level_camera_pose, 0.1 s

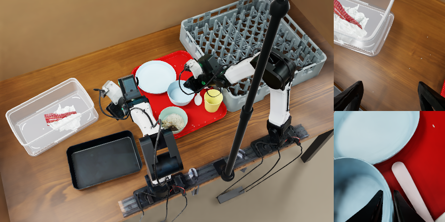R 84 1238 875, -64 70 32, 62 22 76, 11. L -205 1124 701, -53 72 46, 58 -9 81, 66. Camera 1282, 0 86 51, 100 0 0
R521810469436570532562522576011 L449781425447572546558491581066

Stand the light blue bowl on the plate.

R521810468437571531562522575000 L468782424455568558579499561056
